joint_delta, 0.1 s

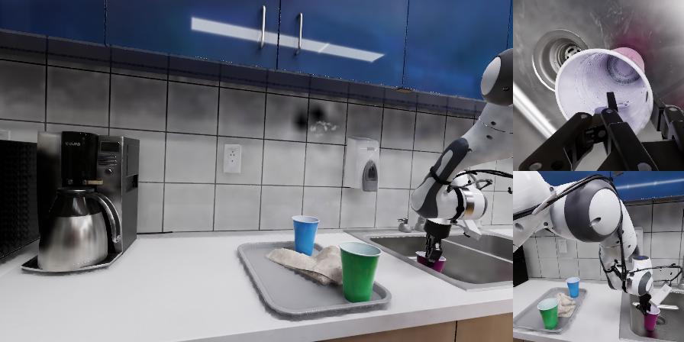R joints -43 49 9 -96 -14 161 -77, 613 -418 -15, 25 -15 -96, -72 64 -28, 34. Camera -61 439 311, 96 -28 -4, -27 -96 5

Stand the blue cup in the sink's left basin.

R477376522402511467498501
